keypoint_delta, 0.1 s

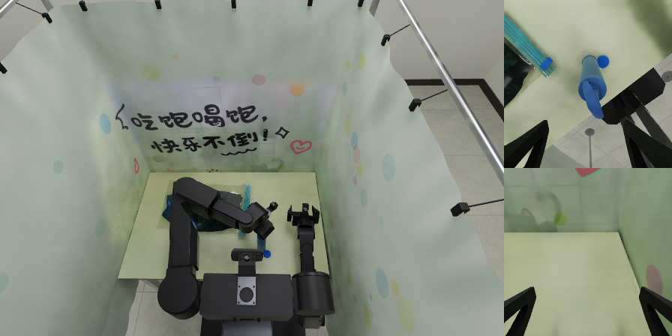R 215 1221 596, 4 35 94, 100 -1 -4, 99. L 5 1105 440, 3 100 1, 72 -1 -70, 73. Camera 1358, -2 83 56, 100 2 0

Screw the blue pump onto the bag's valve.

R501503499 L510501498498500494491499499
